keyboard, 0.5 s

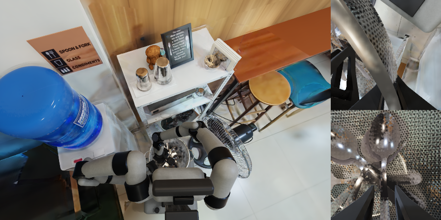R 9 1216 106, 32 91 -25, -60 0 -80, 26. L -68 1198 66, 24 91 33, -80 38 -46, 12. Camera 680, 1 93 36, 100 -1 0

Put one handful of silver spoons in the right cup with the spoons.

R> d1 s1 x1 L> a1 x12
